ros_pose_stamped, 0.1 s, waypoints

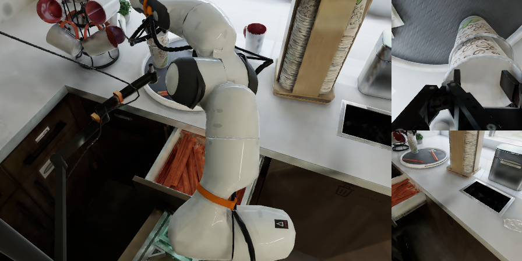R 592 590 170, 10 28 -95, -95 31 -1, 55. Camera -232 -59 855, 54 32 -78, 49 -87 -1
pose: {position: {x: 0.5919, y: 0.5900, z: 0.1704}, orientation: {x: -0.583, y: 0.798, z: 0.084, w: 0.126}}
gripper: {position: 0.0547}

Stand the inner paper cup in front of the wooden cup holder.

pose: {position: {x: 0.5800, y: 0.5831, z: 0.2523}, orientation: {x: -0.586, y: 0.791, z: 0.088, w: 0.153}}
gripper: {position: 0.0550}
